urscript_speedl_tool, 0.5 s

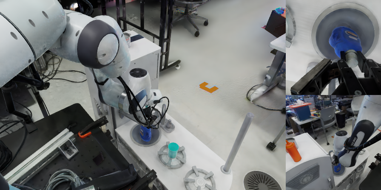R 14 830 724, 9 99 12, -82 0 57, 25. Camera 913, 0 66 75, 100 0 0

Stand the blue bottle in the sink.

speedl(in_tool([0.008, 0.001, 0.032, 0.02, -0.03, 0.00]), a=5)
rq_move(254)
